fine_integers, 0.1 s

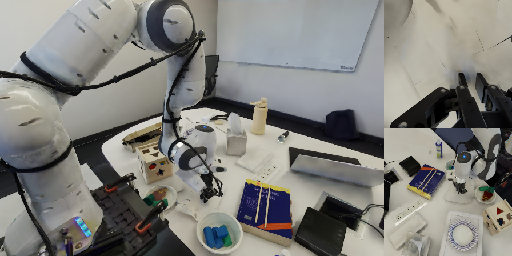R 437 -77 13, -1 0 -100, 7 100 0, 18. Camera -11 -472 650, 63 64 -44, 71 -71 -2
43721,-7655,1297,-1030,-31311,-29,1810

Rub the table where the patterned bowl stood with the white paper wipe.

46824,-7673,406,-1094,-31313,-28,1
